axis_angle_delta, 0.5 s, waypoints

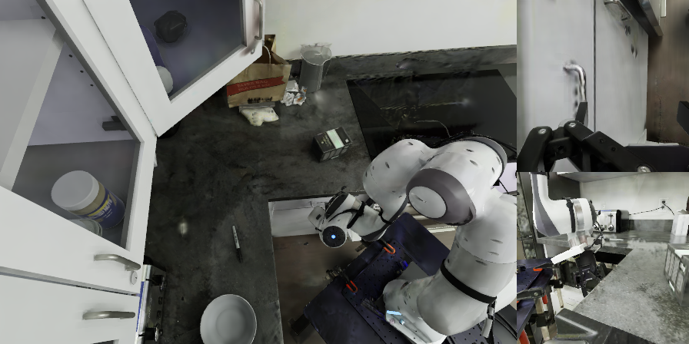R 374 -53 -118, 20 -45 -87, -74 51 -43, 88. Camera 291 417 1031, 35 -30 -89, -64 -77 0

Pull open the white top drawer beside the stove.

position: 1.0 -0.3 -1.2; rotation: -0.58 -0.80 -0.11 1.1
